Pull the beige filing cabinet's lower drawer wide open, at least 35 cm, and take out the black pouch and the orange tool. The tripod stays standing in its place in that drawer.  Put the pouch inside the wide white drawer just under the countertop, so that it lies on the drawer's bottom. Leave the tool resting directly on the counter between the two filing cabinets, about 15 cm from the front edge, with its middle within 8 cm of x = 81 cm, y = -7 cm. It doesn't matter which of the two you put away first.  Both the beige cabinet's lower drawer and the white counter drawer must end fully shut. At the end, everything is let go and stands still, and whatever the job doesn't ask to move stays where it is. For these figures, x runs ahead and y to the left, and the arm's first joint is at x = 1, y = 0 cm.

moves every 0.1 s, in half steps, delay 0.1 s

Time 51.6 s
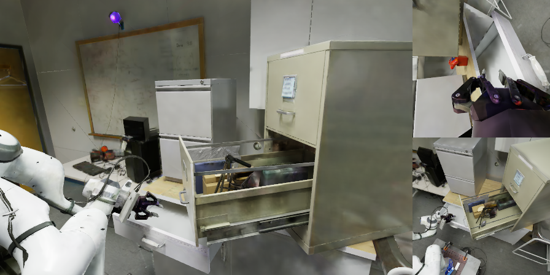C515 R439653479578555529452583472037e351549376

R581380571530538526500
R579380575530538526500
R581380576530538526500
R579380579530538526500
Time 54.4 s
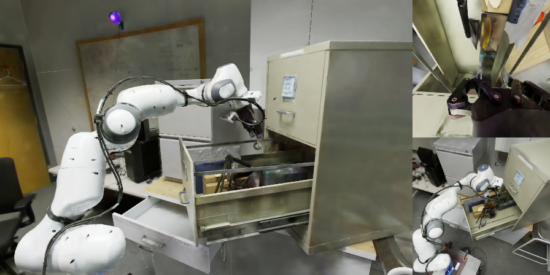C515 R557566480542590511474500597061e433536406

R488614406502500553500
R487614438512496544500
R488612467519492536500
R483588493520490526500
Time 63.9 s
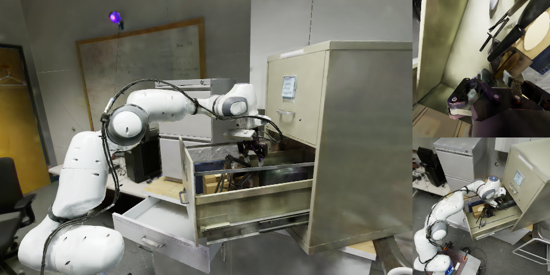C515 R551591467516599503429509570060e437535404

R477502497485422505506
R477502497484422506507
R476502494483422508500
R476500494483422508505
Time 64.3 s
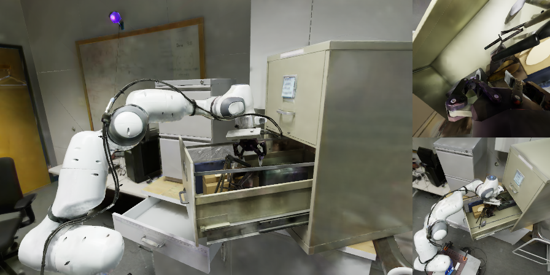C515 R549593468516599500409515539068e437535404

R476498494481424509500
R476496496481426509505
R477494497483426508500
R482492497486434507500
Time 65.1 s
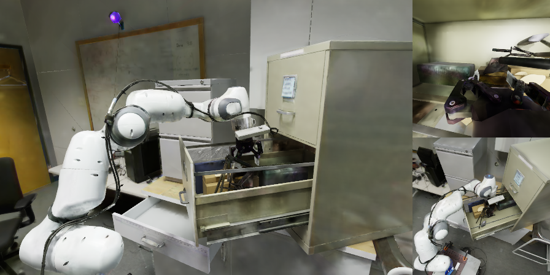C515 R545595468515599493404513477074e437535404

R489488495500486506500
R492488494500490506500
R492488494500492506500
R492488494500492506500
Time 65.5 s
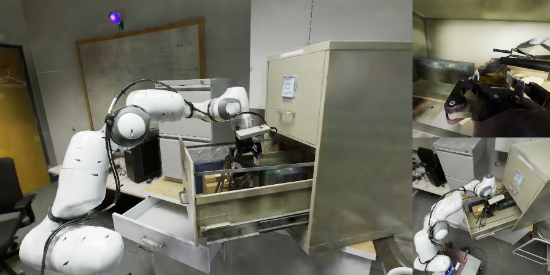C515 R545595468515599492405513472074e437535404

R493488495500494504500
R497490497
R498494499
hold
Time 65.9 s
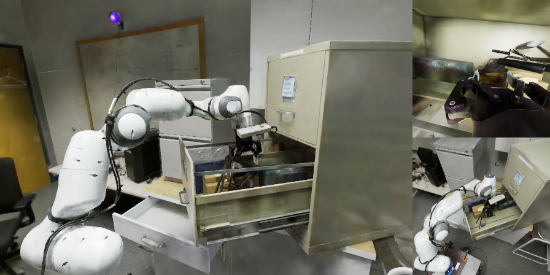C515 R544594468513599493405510469074e438535402

R499504502
R501506503
R502504501
R503504499
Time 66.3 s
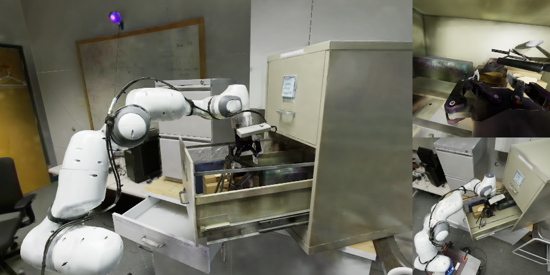C515 R543593468513599493406510469074e438535402

R503504499
R503504499
R503504499
R503504499
R503504499
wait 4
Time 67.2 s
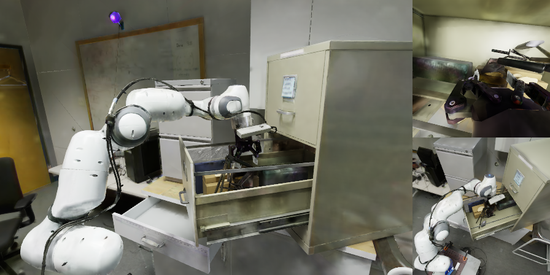C515 R543594468513599493405510469074e438535402

hold
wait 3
R501508503
R502518501
R504534500
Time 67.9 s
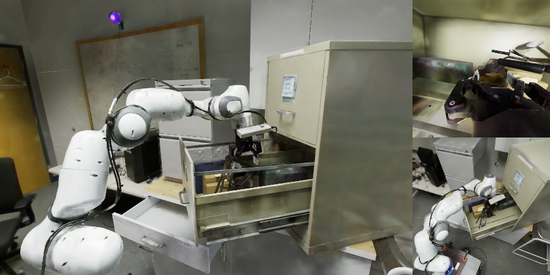C515 R544594467513599492405510469074e438535403

R506544500503500499500
R504538500
R502536501
R499530502
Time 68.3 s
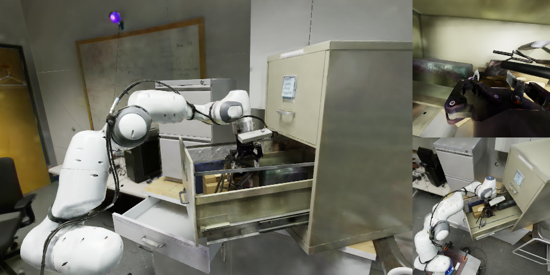C515 R545599467513599492405510469074e438535403

R499526502
R499524502504500502500
R499522502
R500522504
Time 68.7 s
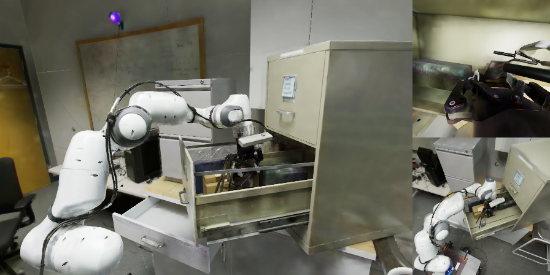C515 R545603466513599492405510470074e438535403

R500522504506500500500
R500516506506498500500
R497510507506498502500
R496504509506498502490
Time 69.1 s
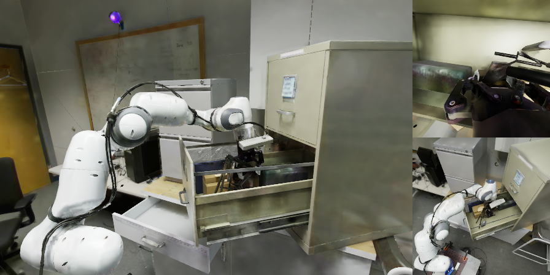C515 R546606465513599492405510470074e438535403

R498502510506498502490
R497502512506498502485
R497502512506498502492
R497502512506498502493
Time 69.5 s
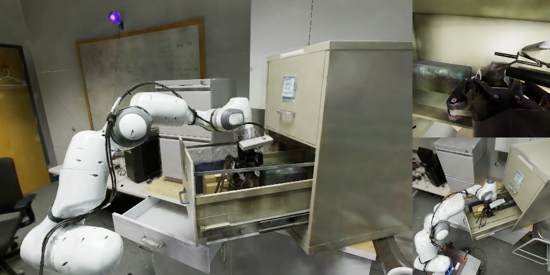C515 R546606465513599492405510470063e438535403

R497502512506498502500
R498502510506498502500
R501502509
R500502506
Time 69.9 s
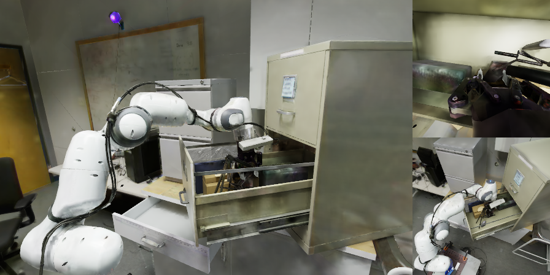C515 R546606466513599493405510470056e438535403

R501502503
hold
hold
hold
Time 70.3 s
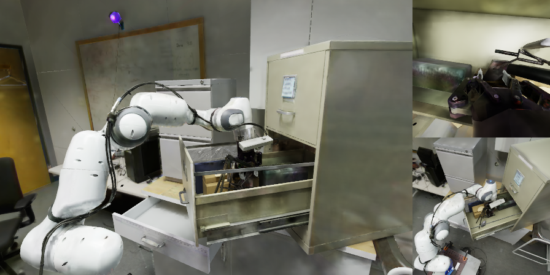C515 R545606467512599494405510469056e438535403

hold
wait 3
R506500500500504500500
R513500501501508498500
R523498501501512498500
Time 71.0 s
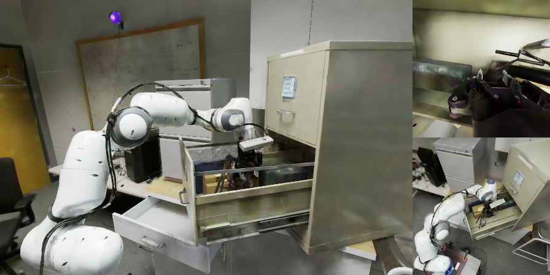C515 R546606467512599494405510470056e438535403

R532498502499516497500
R529496504499516497500
R526496505497516497500
R522494505496516498500
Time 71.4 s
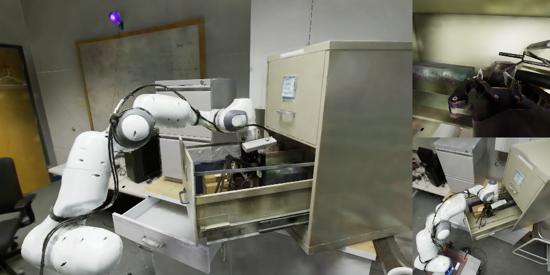C515 R550607466513599495404511473056e440537404

R520492504496516498500
R516492503496516498500
R514492502496516498500
R514492502497516501500
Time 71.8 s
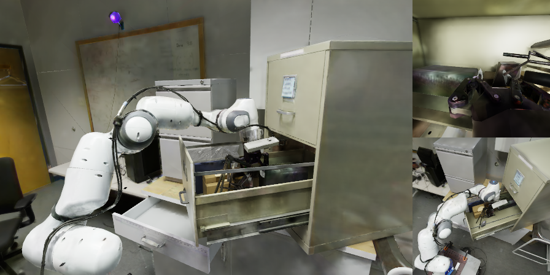C515 R553607466514599495403513478056e442539406

R511492500497514501500
R506492500497512501500
R502492501497510501500
R497492501497510501500
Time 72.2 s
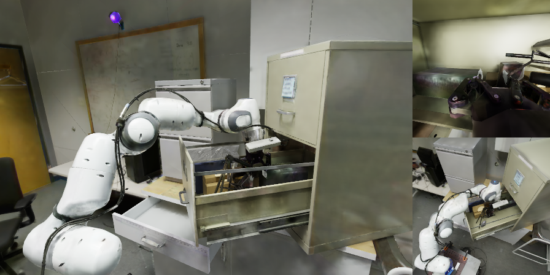C515 R555607466514599494403513481056e443540407

R495492502497508501500
R495492502497508503500
R497492501497506501500
R500494500
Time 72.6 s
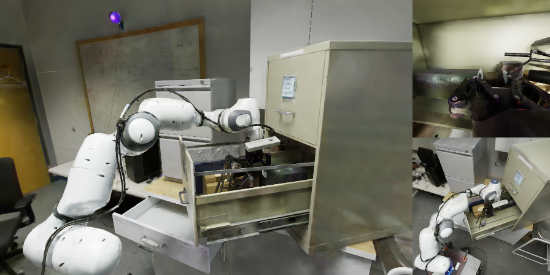C515 R555607466514599494402513483056e443541407

hold
hold
hold
hold
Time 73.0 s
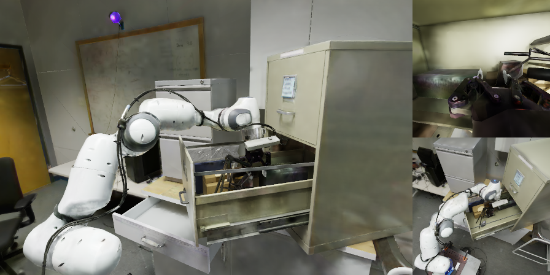C515 R555606467514599493402512484056e444541408

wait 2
R486498498497494503500
R473498497493490506500
R459500494487488510506
R453502493485486511506
R456502490483486510500
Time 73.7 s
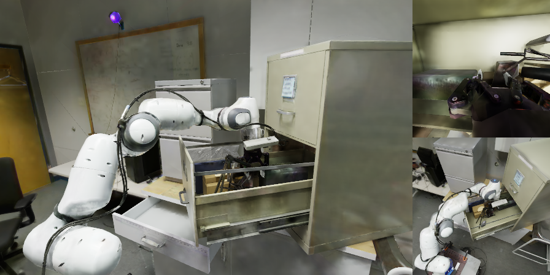C515 R551606466510599490402508483060e444541408

R469502491486488507500
R479506489486492507513
R486508487484496506513
R489510485484500506510
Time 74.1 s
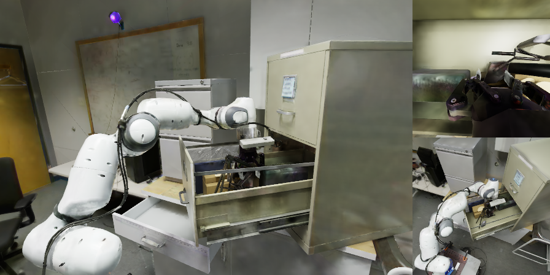C515 R545607465505599485402502481069e443542409

R493512486485502505500
R498510488488502503500
R498508488488504502504
R498506490488504502500
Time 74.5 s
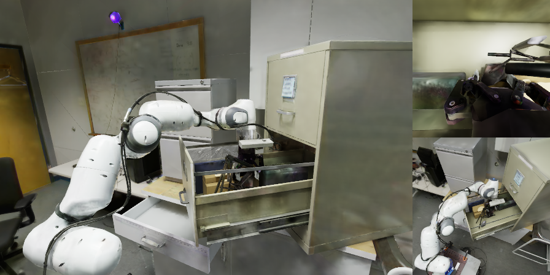C515 R543609464500598479402497482076e444544411

R499502493491504501500
R502500494494502500500
R504498495
R506496496
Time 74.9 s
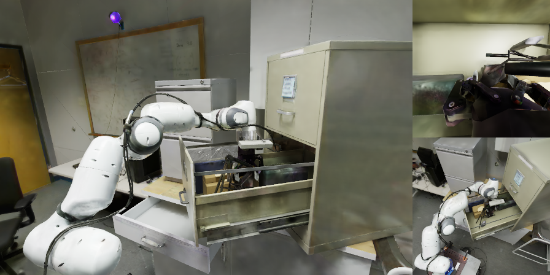C515 R542610463499597476401495484080e445546412

R503496497
R503496497
R503498499
hold
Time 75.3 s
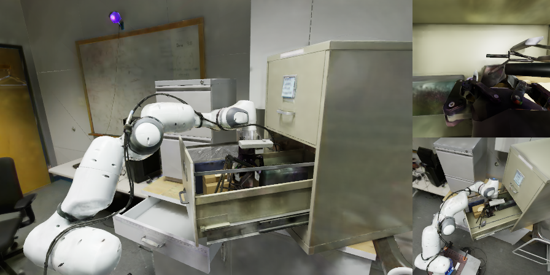C515 R543610463499597475401495484080e445546412

hold
hold
hold
hold
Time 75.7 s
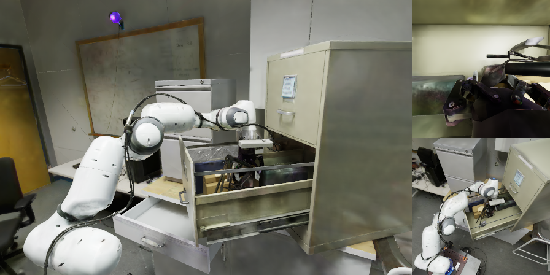C515 R543610463499597475401495484080e446546412

R501504498
R499506497
R499510497
R499514497
R499516497
R500518496
R500520496
R500520496
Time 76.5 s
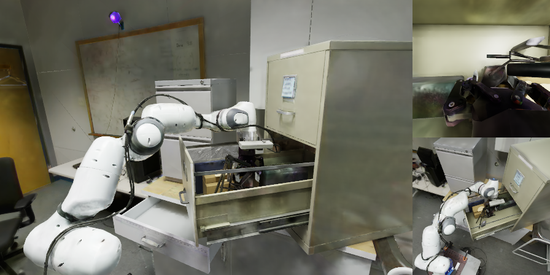C515 R543611462499596474401494484080e446547413

R499520497
R501520498
R501520498
R499520497
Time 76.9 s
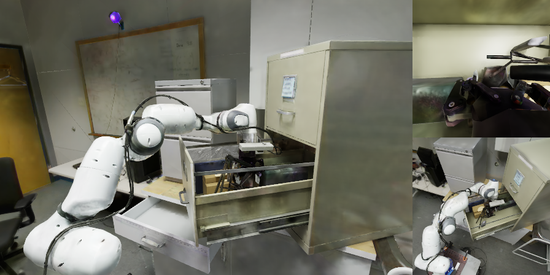C515 R543613462498596473401494485080e446547413

R498520499
R500500500500500500500
R500500500
hold
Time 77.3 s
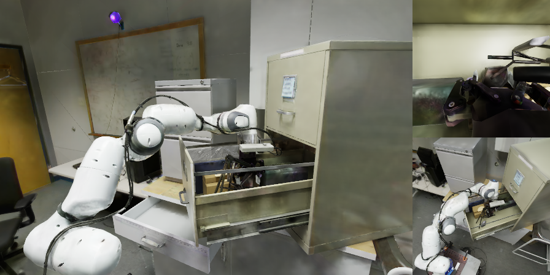C515 R543614462498596473401494485080e446547413

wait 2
R500504500503500499500
R498508499
R499512497
R497514497
R499514497
R499514497
R499512497
R498512499
R498512499
R498512499
R496510498
R494508498
R493508497
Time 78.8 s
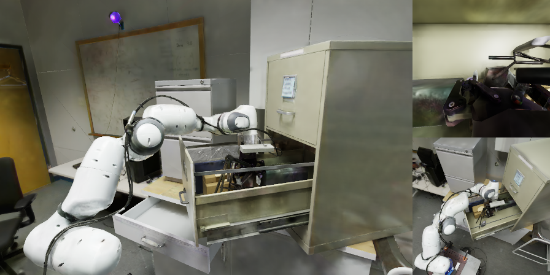C515 R544614462499597474401495485080e446547413

R493508497
R493506497
R493506497
R493506497
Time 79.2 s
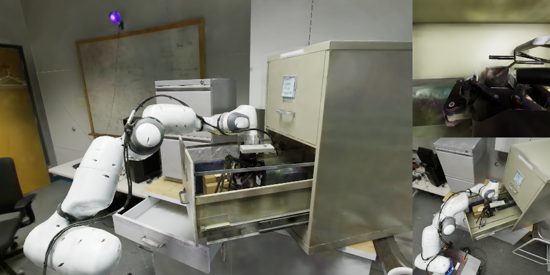C515 R544615462499597475401495485080e445546412

R493506497
R497506497
R501506498
R504506500
R511506500
R514506502
R518506503
R522506505
R524506506
R520506509
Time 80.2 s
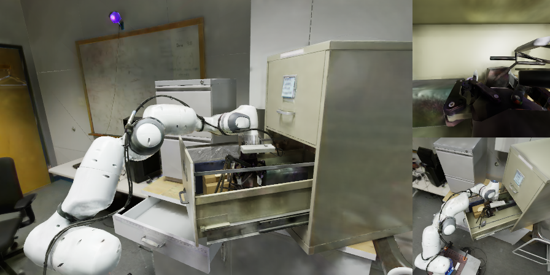C515 R545615461500597475401496485080e446547412

R516506509
R509506508
R506502511
R504500510
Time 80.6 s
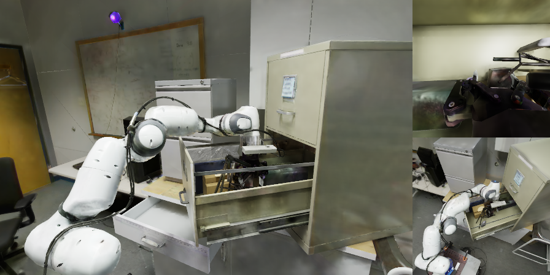C515 R547616461500597474401496485080e447548413

R504498510
R503498508
R501498507
R500498504
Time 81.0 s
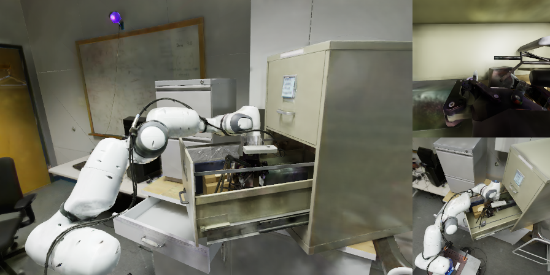C515 R547616462499597474401495486080e449550413

hold
hold
hold
hold
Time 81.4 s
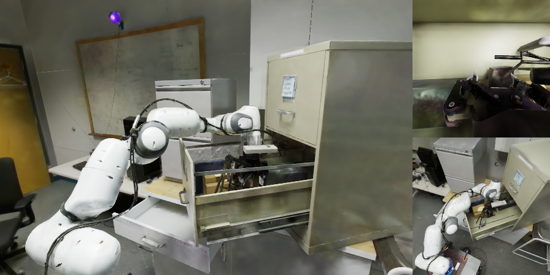C515 R547616462499597474401495485080e449550414

R496504498504498502500
R492508499506496502500
R491514496507496503500
R489518495507496503500
R489522495507498503500
R490522493507498503500
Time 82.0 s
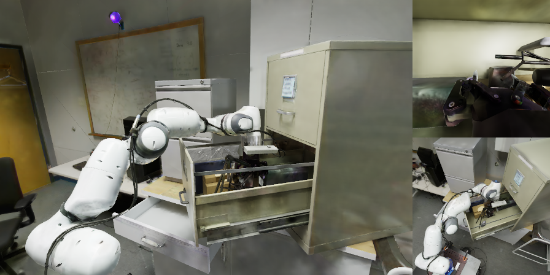C515 R547616463498597475402494483080e449550414

R488522493506500502500
R488524493
R488524493
R488522493
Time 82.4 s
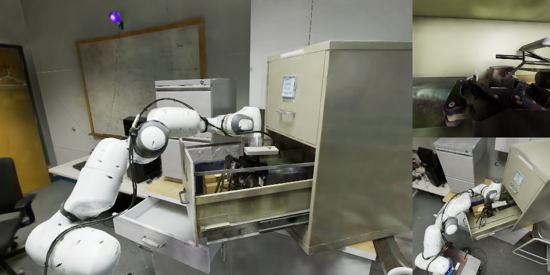C515 R547617463498597477402493482080e449549413

R488522493
R488522493
R488522493
R488522493
R488522493
R488522493
R488522493
R488522493
R492522494
R494522493
R500522496
R503522497504500500500
R510522498
R515522500
R522520500
R525520502503500497500
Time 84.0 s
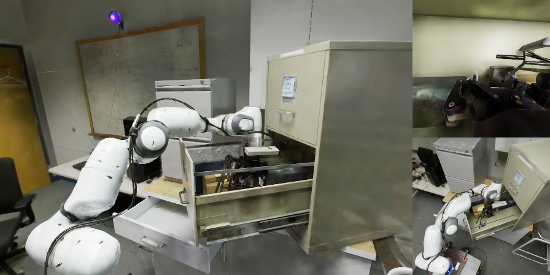C515 R547617463497598478402493481080e449549413

R525520502
R528520501
R523520501
R522520500
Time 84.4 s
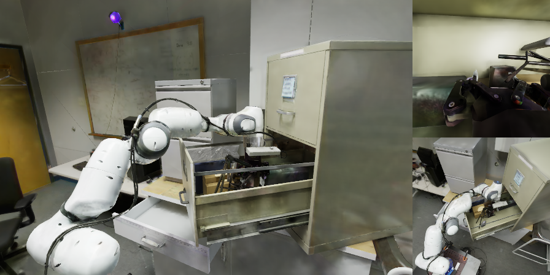C515 R549617463497598480402493481080e451550413

R518520499
R516520498
R516520498
R516520498
R516520498
R516520498
R514520497
R514520497
R520520500500500496500
R524520499502500494500
R532518501502500490500
R540516504504500484500
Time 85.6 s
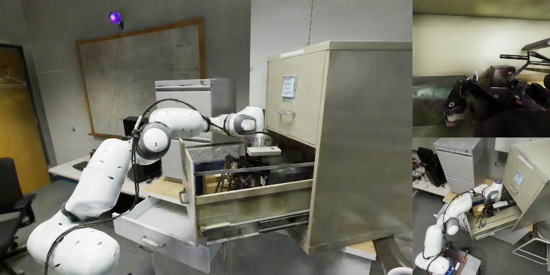C515 R550617464497598480402493481080e451550413

R546516504505500483500
R545516502503502482500
R542516498503502482500
R539516495501504483500
